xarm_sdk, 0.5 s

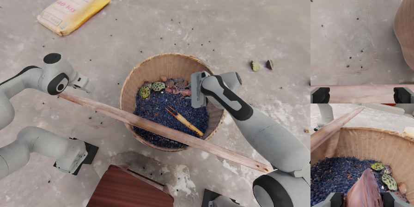R 523 -87 521, -11 68 -72, 95 29 13, 43. L 337 517 513, 2 1 -100, -1 -100 -1, 78. Camera 67 -46 1310, 38 13 -92, 33 -94 0
right.set_servo_cartesian([522.8, -87.3, 521.3, 169.9, -42.9, 114.1])
right.set_gripper_position(466)
left.set_servo_cartesian([337.0, 517.1, 513.4, -179.2, -1.1, -0.5])
left.set_gripper_position(850)

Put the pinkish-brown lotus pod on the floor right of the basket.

right.set_servo_cartesian([528.5, -184.4, 541.8, 171.7, -44.2, 108.0])
right.set_gripper_position(419)
